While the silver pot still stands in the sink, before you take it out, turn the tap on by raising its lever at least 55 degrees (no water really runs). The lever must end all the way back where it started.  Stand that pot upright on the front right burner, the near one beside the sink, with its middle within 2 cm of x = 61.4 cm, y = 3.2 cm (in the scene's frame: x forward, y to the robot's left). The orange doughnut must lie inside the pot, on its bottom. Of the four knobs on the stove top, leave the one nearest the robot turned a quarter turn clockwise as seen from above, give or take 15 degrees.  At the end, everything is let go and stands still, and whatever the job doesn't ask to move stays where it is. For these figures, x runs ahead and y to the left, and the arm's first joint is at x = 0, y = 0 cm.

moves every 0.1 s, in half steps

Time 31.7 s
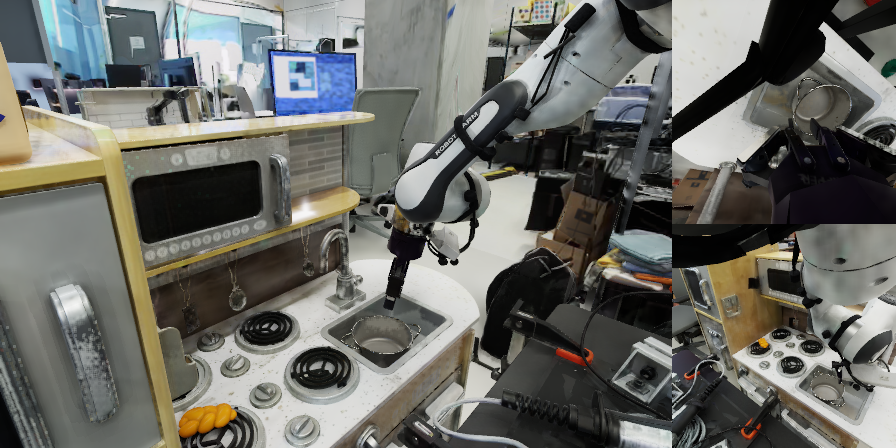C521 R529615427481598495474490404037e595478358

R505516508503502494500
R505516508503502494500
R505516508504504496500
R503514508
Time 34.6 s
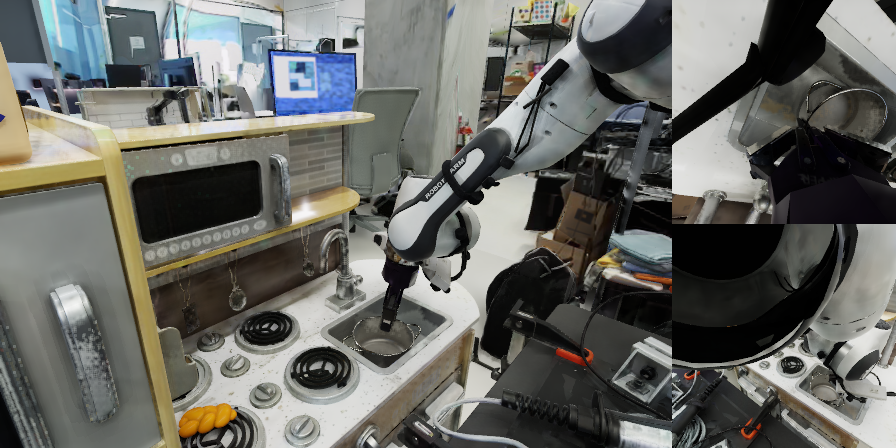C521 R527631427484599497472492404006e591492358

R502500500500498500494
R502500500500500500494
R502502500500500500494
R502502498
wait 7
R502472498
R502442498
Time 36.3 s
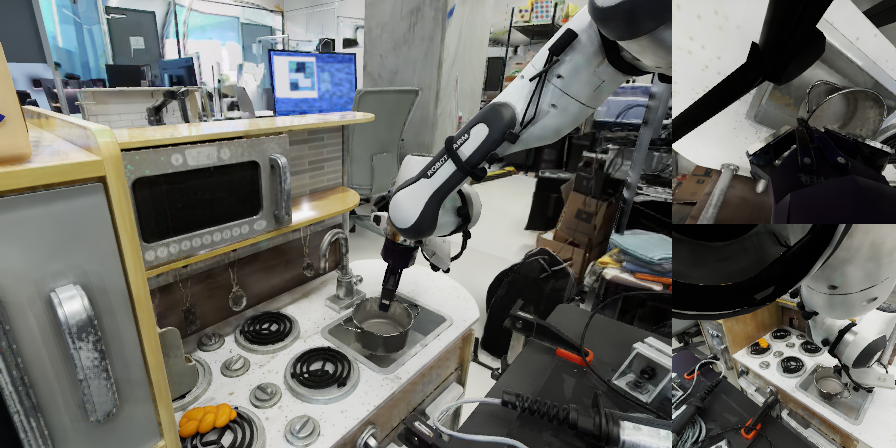C521 R526618432483598501474496404006e592482358

R498362440492508499494
R491394408490514499494
R475432366490524499494
R459454339492530499494
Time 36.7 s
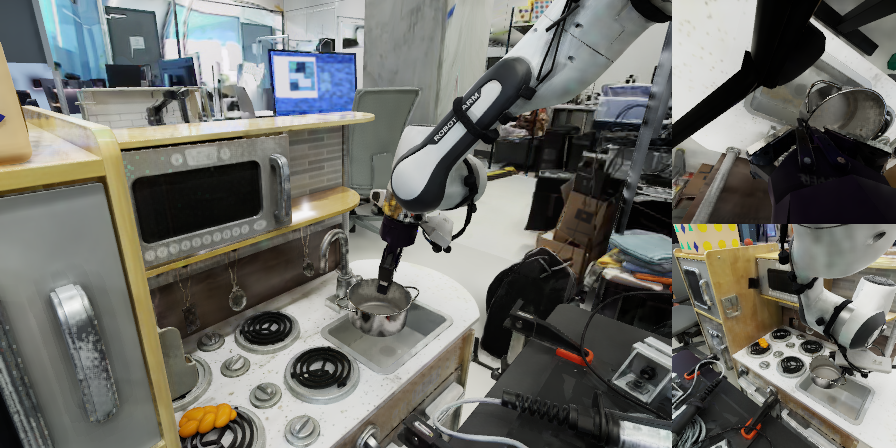C521 R523606424482598500468494405006e592469355

R440466333494532499494
R433468340496532496494
R432464374498528496494
R435462408498524496494
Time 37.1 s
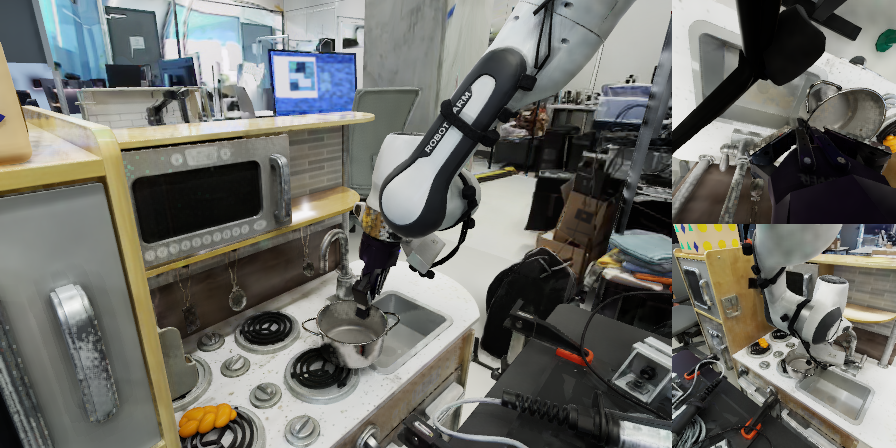C521 R511607403481598500457492410006e584462351

R442470437500520496494
R446480455500516496494
R465498471498512496494
R482512482498510498494
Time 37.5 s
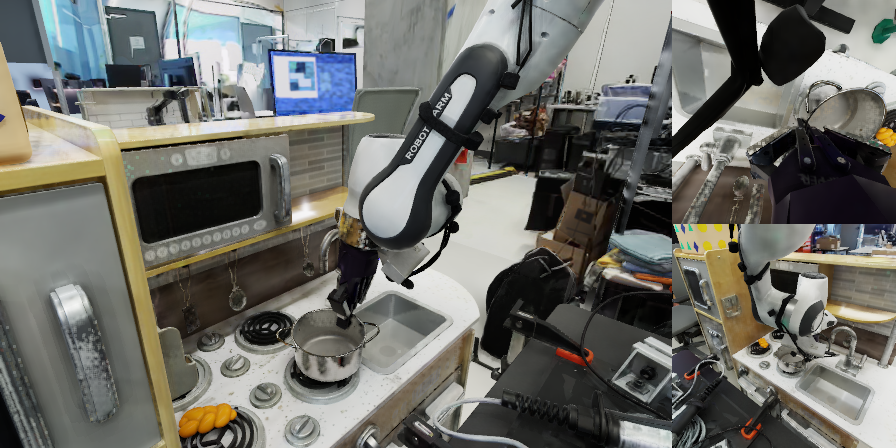C521 R503607396483599501452493412006e576461348

R493514495498508498494
R498516500498508500494
R494514501498508500494
R490512501498508502494
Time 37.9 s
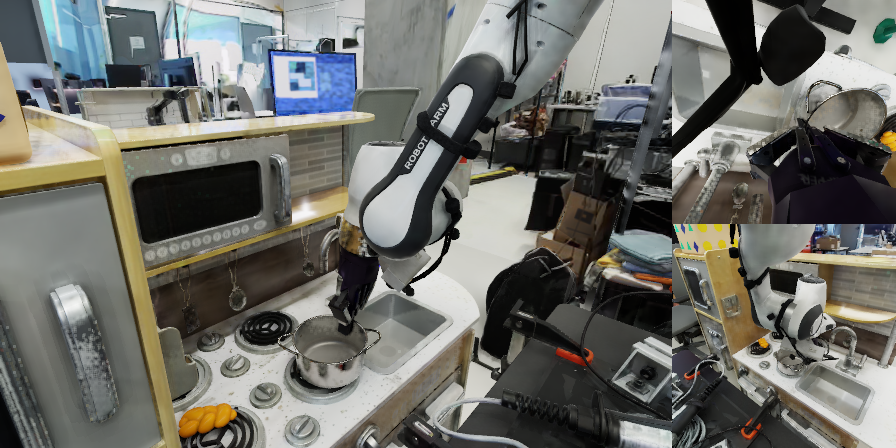C521 R504610396484599502451493413006e575462348

R488506499498506502494
R488506499498506500494
R490506497498506500494
R490506497498506500494
R492506497498506500494
R492506497498506500494
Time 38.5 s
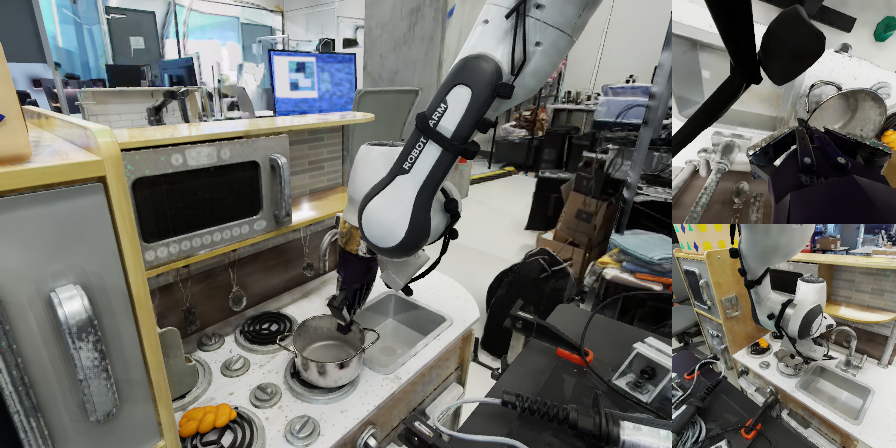C521 R503610396483599502451493413006e575462348

R492506497
R492506497
R494506497
R493506495
R493506495498504500524
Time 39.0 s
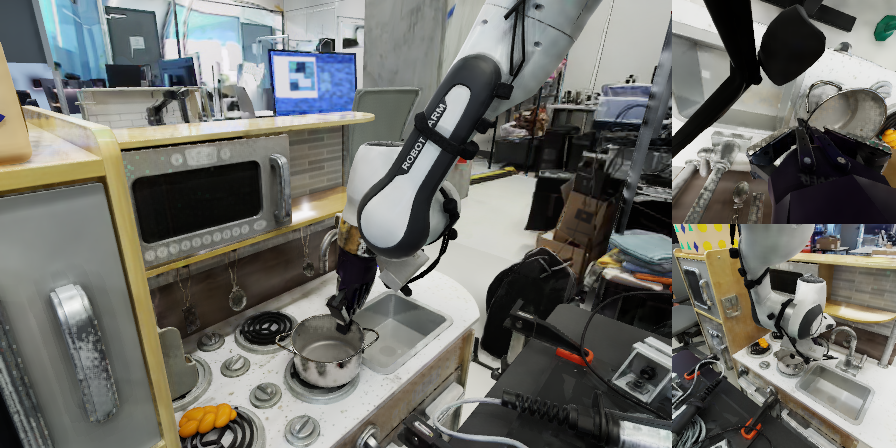C521 R503610396483599502450493413006e574462348

R493506495498504500524
R493506495498504500523
R494500497498502500514
R494494501498502500506
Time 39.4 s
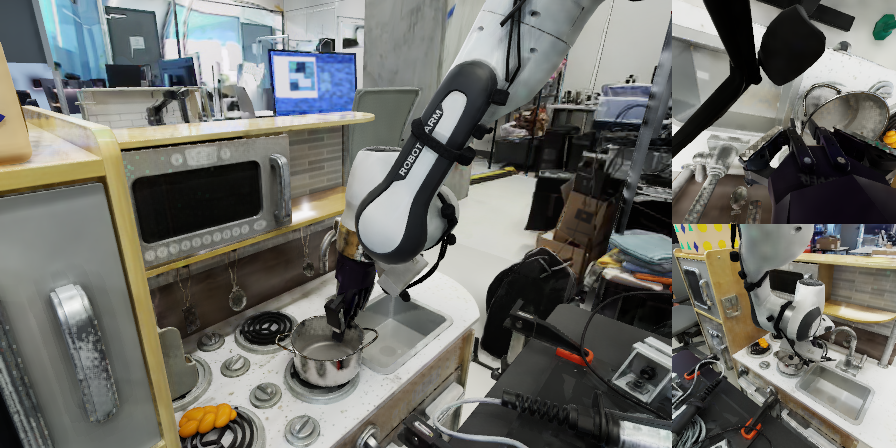C521 R502612395483599501449493414030e574464348

R498490502
R500492502
R502494498
R504494496
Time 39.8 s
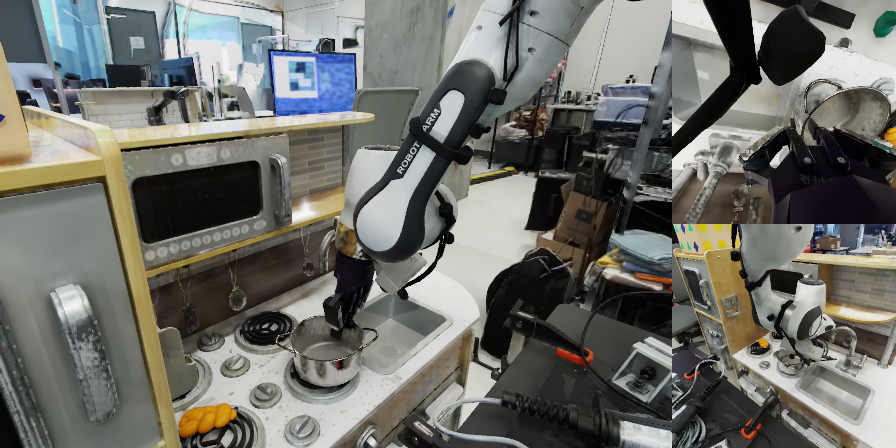C521 R502611396483599502449493414030e573464348

R504494496
R504494496
R504494496
R510462495
R514430497
R520398494500498500500
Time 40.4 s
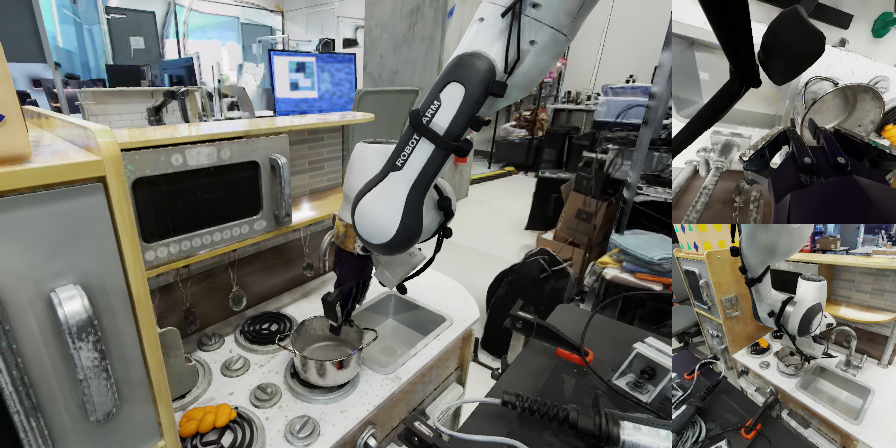C521 R501607397483599501448492415030e574461347

R525376486500496500500
R504394457502480502507
R480418434503466506507
R449454406505452508513
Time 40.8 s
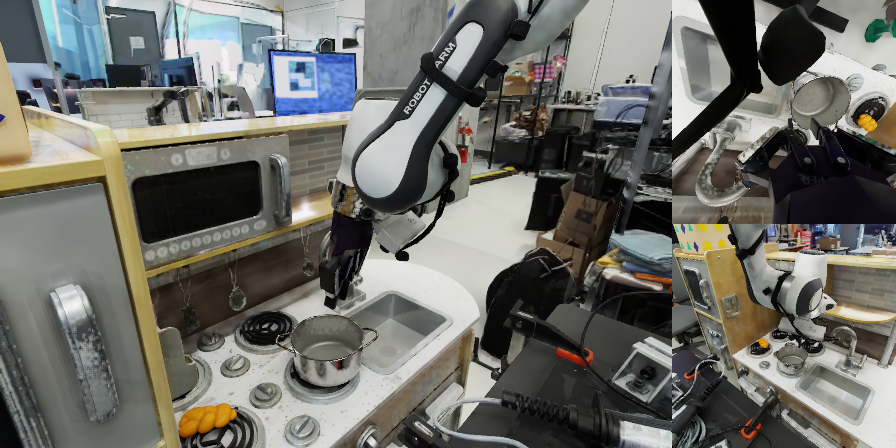C521 R499594395481598501453492412038e578451344

R428480392505444510508
R413496390507436511514
R404502393511432513508
R390514394514428517511
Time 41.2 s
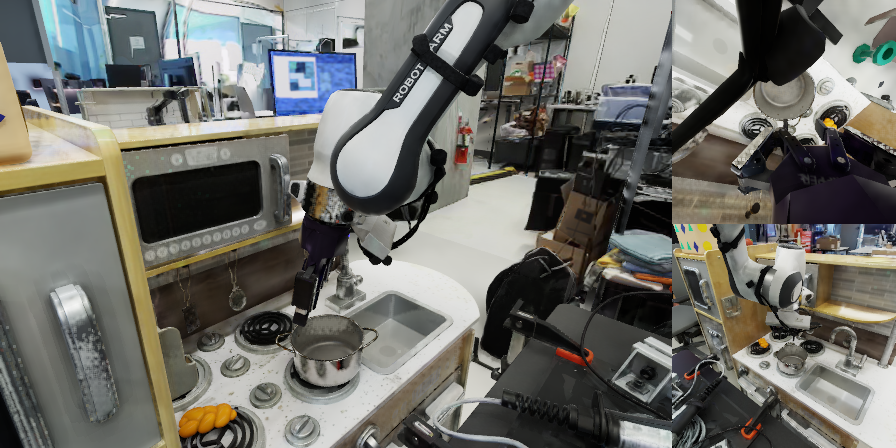C521 R485590377477597496484492402054e576450342

R379528391512426519505
R376544397512428521500
R373556407510430521500
R391556434510444519500
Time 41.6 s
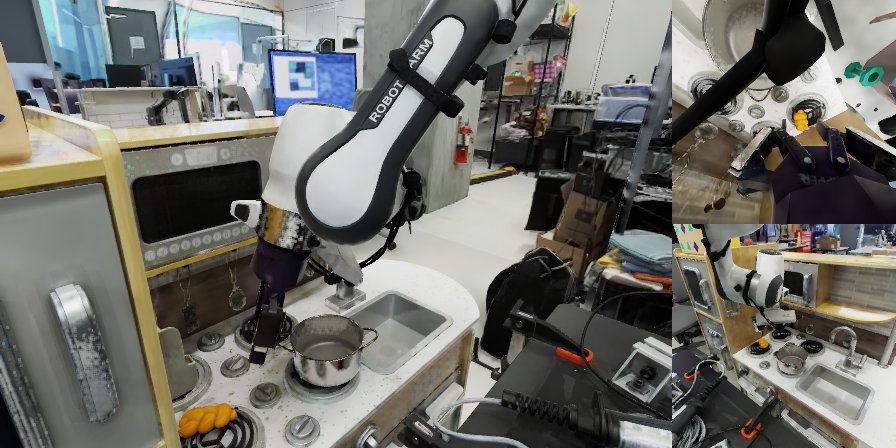C521 R470593359474596490519495402058e570456342

R409552454508456517500
R433542476507468515500
R449530491507478513500
R464520501507486511500
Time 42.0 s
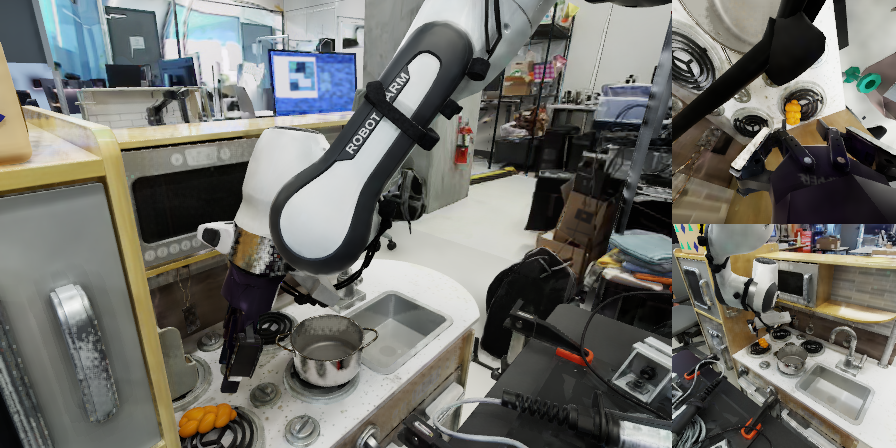C521 R462598353471595487533497406058e566463343

R474512506507490509500
R479508508505492508500
R480508506505494508500
R482508506505494508500
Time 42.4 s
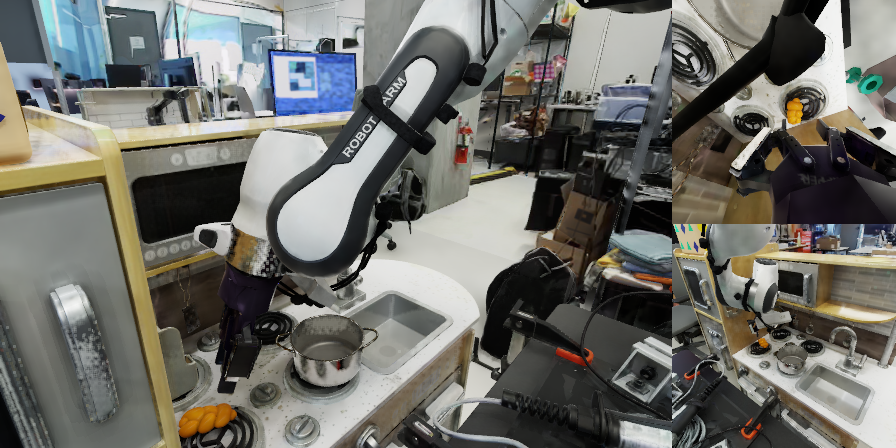C521 R461598353471595487535498406058e565464344

R484510503505496506500
R486508503503496506500
R490508501
R492504501
